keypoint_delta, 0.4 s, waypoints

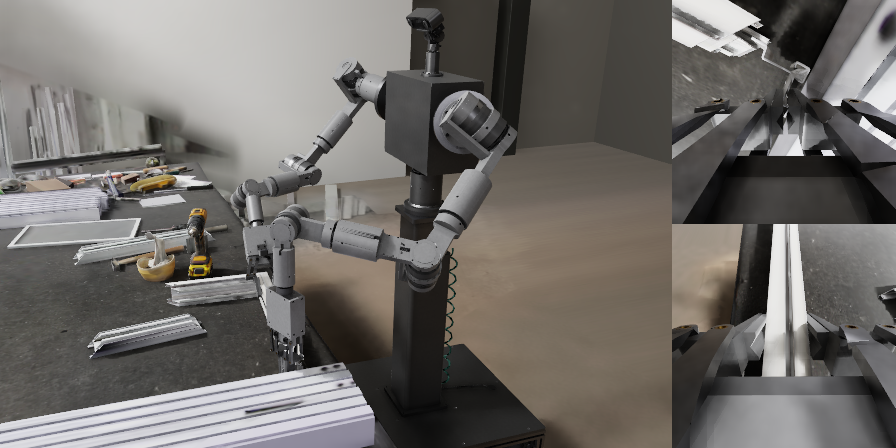R -200 809 1639, 19 71 -68, -96 -1 -28, 38. L -112 805 1218, -1 100 0, 66 0 -75, 3. Base. Camera 864, 0 34 94, 100 0 0

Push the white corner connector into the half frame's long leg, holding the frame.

R500500500464500489536500510 L500504501497500504503500497
